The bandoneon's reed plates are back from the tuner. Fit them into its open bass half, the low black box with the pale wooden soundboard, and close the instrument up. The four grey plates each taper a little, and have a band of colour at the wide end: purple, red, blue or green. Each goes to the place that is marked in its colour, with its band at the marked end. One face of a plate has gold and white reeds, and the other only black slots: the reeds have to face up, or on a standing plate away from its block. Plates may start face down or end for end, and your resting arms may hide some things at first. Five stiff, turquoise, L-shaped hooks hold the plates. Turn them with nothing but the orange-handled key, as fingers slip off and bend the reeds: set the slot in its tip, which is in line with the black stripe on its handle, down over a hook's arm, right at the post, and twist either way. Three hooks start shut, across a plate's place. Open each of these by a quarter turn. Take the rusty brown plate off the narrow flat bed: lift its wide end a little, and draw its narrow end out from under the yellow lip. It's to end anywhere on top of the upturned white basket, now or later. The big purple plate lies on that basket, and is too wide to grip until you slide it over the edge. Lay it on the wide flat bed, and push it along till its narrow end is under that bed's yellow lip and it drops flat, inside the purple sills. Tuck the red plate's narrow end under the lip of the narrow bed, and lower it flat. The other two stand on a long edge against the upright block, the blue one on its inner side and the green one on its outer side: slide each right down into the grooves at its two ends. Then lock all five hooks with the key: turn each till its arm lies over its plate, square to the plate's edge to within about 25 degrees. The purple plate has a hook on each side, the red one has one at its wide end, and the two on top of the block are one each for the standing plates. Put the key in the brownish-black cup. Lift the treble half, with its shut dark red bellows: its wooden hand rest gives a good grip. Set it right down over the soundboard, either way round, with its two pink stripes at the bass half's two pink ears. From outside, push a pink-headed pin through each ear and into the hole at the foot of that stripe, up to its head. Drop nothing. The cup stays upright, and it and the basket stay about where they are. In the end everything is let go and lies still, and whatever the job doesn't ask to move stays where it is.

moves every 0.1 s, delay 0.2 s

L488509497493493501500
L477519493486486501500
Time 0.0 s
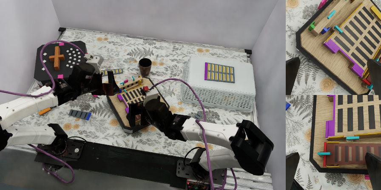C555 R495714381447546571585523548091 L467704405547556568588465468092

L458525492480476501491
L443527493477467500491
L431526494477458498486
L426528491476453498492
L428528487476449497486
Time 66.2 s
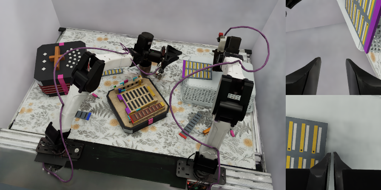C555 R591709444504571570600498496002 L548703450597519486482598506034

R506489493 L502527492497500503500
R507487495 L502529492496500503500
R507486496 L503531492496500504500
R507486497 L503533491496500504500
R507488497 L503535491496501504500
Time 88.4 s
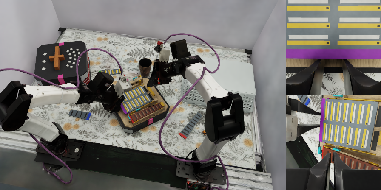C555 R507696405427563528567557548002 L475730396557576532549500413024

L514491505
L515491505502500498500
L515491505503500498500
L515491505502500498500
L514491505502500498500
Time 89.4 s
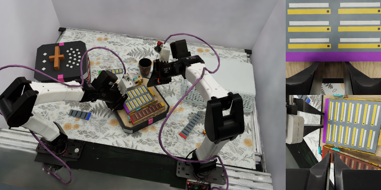C555 R507696405427563528567557548002 L478730398557576532549500413024

L508491503
L507492503502499498500
L504494503
L501497502
L501497502
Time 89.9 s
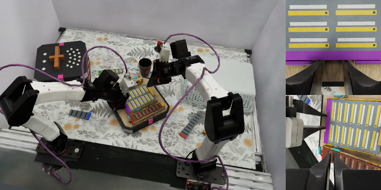C555 R507696405427563528567557548002 L480729398558575532548500413024

L501497502
L501497502
L501497502
L501497502
L501497502
L501497502
L501497502
L501497502
L499497501
L496497501
L493495499
L489494497
L488487495
L487484494
L487487493498500504500
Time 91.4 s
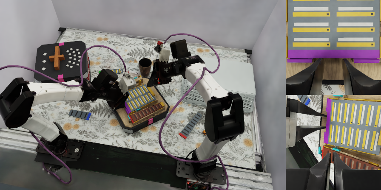C555 R507696405427563528567557548002 L480723398561571535549501413024

L486492492496500506500
L484504491495500508500
L483512490494500508500
L484516490495500508500
L485515491495500507500
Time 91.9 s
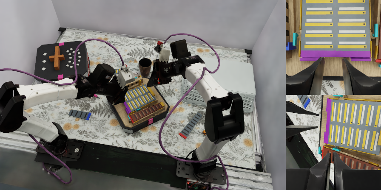C555 R507696405427563528567557548002 L481716399562569536549502413024

L486514492495500507500
L486514492495500506500
L488513492496501506500
L490510494497500504500
L493508496498500503500
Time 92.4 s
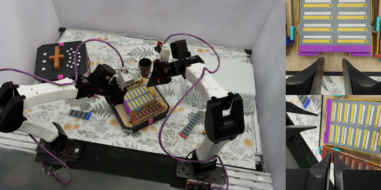C555 R507696405427563528567557548002 L478718397559573535549501413024

L495507497
L497506498
L498505499
L499502500
hold
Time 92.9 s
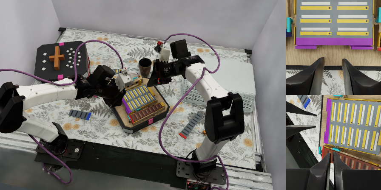C555 R507696405427563528567557548002 L477720396558574534549501413024

hold
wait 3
R504506495504492495500
R507513491509484489500
R508520486513474484508 L500496505500496498500
R507524482516467481508 L498492510499492497500
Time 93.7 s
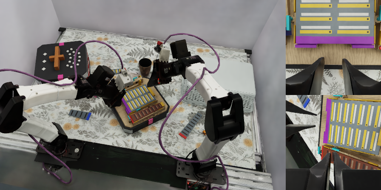C555 R507697405428564527567554552002 L476720396557575534549501413024

R501520484514467483515 L494481524500484494500
R496513488513469486510 L490469536501477490500
R501513484519457484517 L487457546504474488500
R509518478524444480511 L486446551506473486500
R511519475524440481515 L485446547507475486500
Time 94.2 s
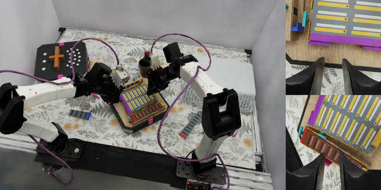C555 R506705400433573511549533581021 L473717404555572542563498422024

R509517476520442483508 L484451541506477488500
R506511480516449487507 L485460532505480490500
R504508482513453490500 L486463528504482491500
R503505483510459493500 L489470521503486492500
R503503484508463494500 L491473517503488493500
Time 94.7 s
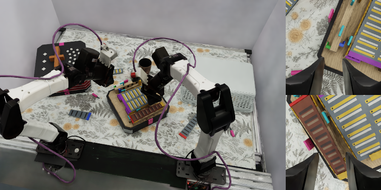C555 R507712392447584490487504599037 L466702419549562561581493441024

R502501487505470496500 L495479511502492495500
R501500488503476496500 L499482508502494496500
R501499490501482497500 L500485506502496497500
R501499490500486497500 L500486505502496497500
R503498492499491498500 L500487505502496497500
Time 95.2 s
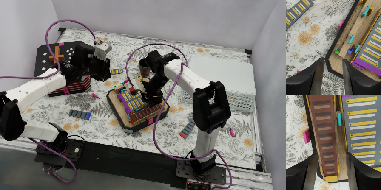C555 R505713390454587482458497591037 L464700421548560565584491446024

R504497493498495498500 L500487505502497498500
R504496494498497498500 L500487505502497498500
R504496494498498498500 L501490503
R504496494498498498500 L500496501
R503497495498499498500
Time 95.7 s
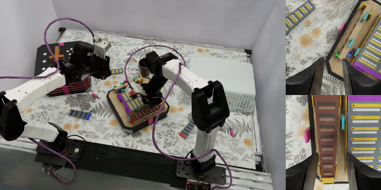C555 R505713389456587480452496587037 L464696423547557567585491448024

R502498495 L500502499
R501500497 L501502499
R500501498 L501502499
hold
hold
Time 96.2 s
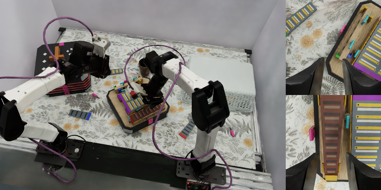C555 R506712388457588478451498587037 L464696423546557567586490449024

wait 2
R500507501
R500513501
R500520500
R500524500
R499523501
R498519502
R499516502
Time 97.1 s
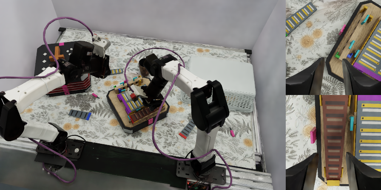C555 R506718387458588477451500587037 L464696423546557567586490449024

R499515502
R500515501
R500515501
R500514500
R500512500
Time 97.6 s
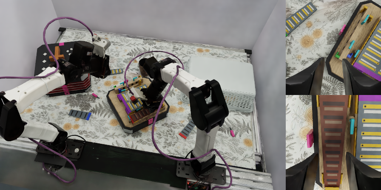C555 R506721387458588477450498587037 L464696423546557567586490449024

R500510500
R500508500
R501507500
R501507499
R501507499
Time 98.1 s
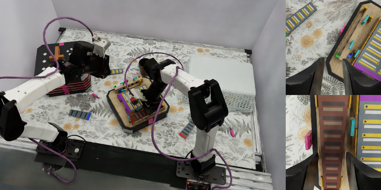C555 R506722388457588478450498587037 L464696423546557567586490449024

R501506499
R500504500
hold
hold
hold
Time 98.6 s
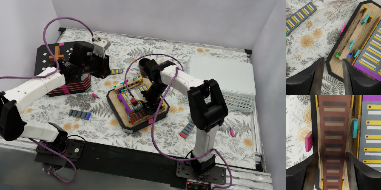C555 R506724388457588478450498587037 L464696423546558567586491449024

hold
hold
R501500499499500500463
R501500499499500500463
R500500499499500500469
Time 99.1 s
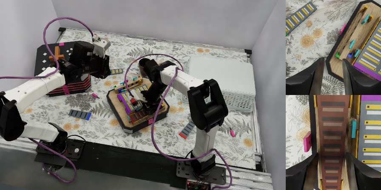C555 R506724388457588478450498587031 L464696423546558567586491449024

R500500500500500500469
R500500500500500500469
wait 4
R501499501499500501490
R502497501498501502490
R503495501497500505490
R502493500495500508490
R501492499495500509490
R499491499495500509490
R494491496496499507490
R490491494497499505490
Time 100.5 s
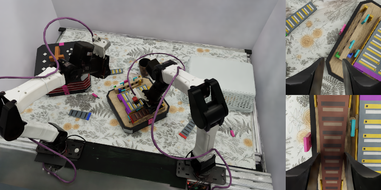C555 R506723388452584475451498587031 L464696423546558567586491449024

R488483493497499504490
R487474493498499504490
R497462496497506502490
R507453500497513500490
R528452509497527498490
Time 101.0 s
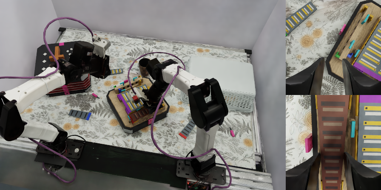C555 R505721387452584474451499587031 L464696423546558567586491449024

R547454515498537496490
R567457524501547495490
R574460531503551494490
R574466539503551495490
R572472545504550496490
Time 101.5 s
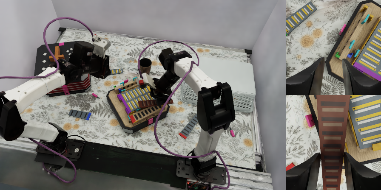C555 R524709396449586496498504600031 L464696423546558567586491449024

R571477554504548497490
R570482560505546497490
R568489564505541498490
R568494564505538498490
R564494558506532498490
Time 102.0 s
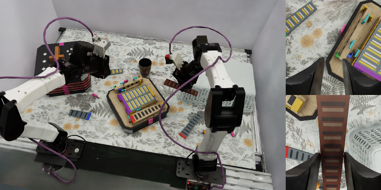C555 R549705412458588520550504587031 L464696423546558567586491449024

R561491554507527498490
R552489546508522498490
R546488540508519498490
R540489536509516497490
R538490535510514497490
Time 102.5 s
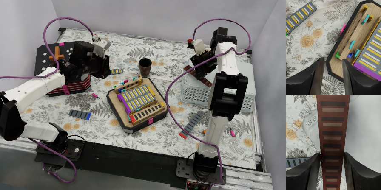C555 R571708430468589533577504564031 L464696423546558567586491449024

R529498526508511497490
R521507518506508498490
R514510512505505498490
R510512509505503498490
R509510509505502498490
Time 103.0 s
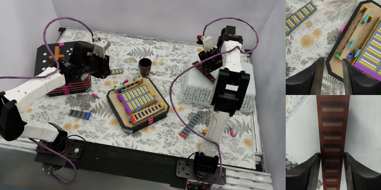C555 R577713435472589537583503556031 L464696423546558567586491449024

R510505510506502497490
R510499511507502497490
R509498510506502497490
R509498508505501497490
R509498507504501498490
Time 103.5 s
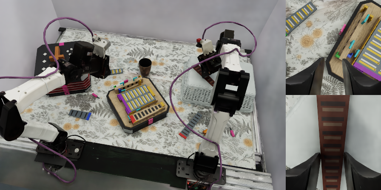C555 R577715436472588538583502555031 L464696423546558567586491449024

R509498507504501498490
R509498507504501498490
R508498506504501498490
R506498504503501498490
R504498502
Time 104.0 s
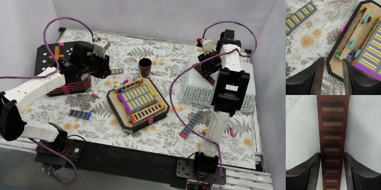C555 R578715437473587541584500555031 L464696423546558567586491449024

R502498500
R501498499
R501498498
R501498498
R500498498
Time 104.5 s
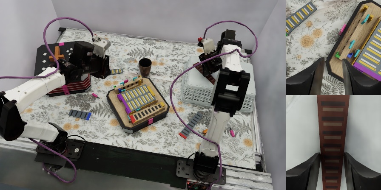C555 R579715438474587542584498554031 L464696423546558567586491449024

R500498498
R500498498
R500498498
R500498498
R500498498
R500498498500500500516
R500499498500500500516
R500498498500500500515
R499498500
R498497500
R498498500
R498498501
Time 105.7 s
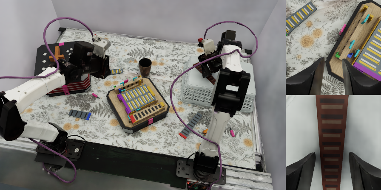C555 R580716437475587542584498554045 L464696423546558567586491449024

R498491500
R498484500
R497473497499504501500
R498462497499510501500
R498465487498524501500
R497472476495537502500
R493482460494547503500
R490490452493552504500
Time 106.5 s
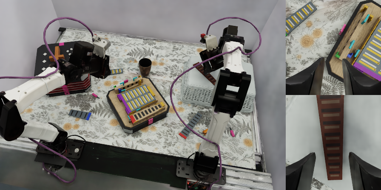C555 R581707434481589542591500540045 L464696423546558567586491449024

R486498449496555504500
R487500453499558503500
R488505455503557502506
R488508458506555501506
R488521465506545500506
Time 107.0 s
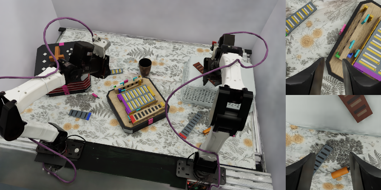C555 R575706406506593537596504474049 L464696423546558567586491449024

R486530472505536500500
R488538482501525499500
R489543487498517499500
R491539494497511498500
R493536498497507498500
